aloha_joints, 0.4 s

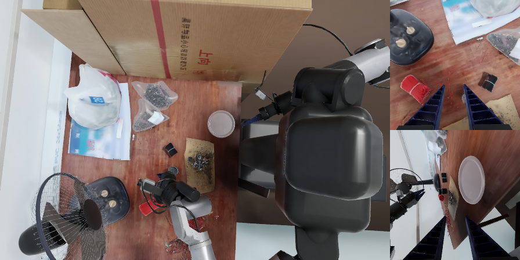R joints 54 -37 27 -111 3 -32 4, 116 -148 82, 84 41 -35, -32 -15 -94, 38. L joints -75 60 -79 -108 46 54 24, 487 119 159, 56 -19 -80, -31 -95 0, 38. Camera 340 -24 1163, 0 -7 -100, -100 -7 0
[-1.308, 1.054, -1.379, -1.884, 0.797, 0.943, 0.427, 0.37, 0.934, -0.644, 0.470, -1.932, 0.054, -0.565, 0.071, 0.37]

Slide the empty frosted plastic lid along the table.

[-1.308, 1.054, -1.379, -1.884, 0.797, 0.943, 0.427, 0.38, 0.945, -0.647, 0.468, -1.940, 0.054, -0.572, 0.069, 0.39]
